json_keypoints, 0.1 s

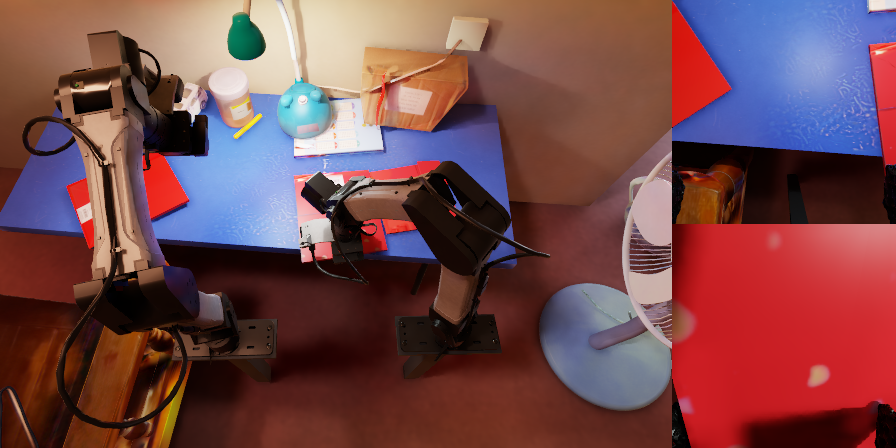R 223 -22 8, 16 1 -99, 98 13 16, 84. L 274 271 309, 43 -2 -90, -1 -100 2, 94. Camera -197 2 884, 47 -1 -88, -2 -100 0
{"right": {"points": [203.9, -23.0, 126.1, 172.6, -28.2, -0.8, 274.3, -14.9, 16.2]}, "left": {"points": [221.6, 273.8, 417.4, 273.0, 214.0, 310.4, 274.1, 328.0, 308.1]}}

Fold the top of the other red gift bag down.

{"right": {"points": [218.6, -20.9, 106.4, 177.7, -28.4, -16.1, 273.3, -15.3, -10.7]}, "left": {"points": [221.5, 273.7, 417.5, 272.9, 213.9, 310.5, 274.1, 327.9, 308.1]}}
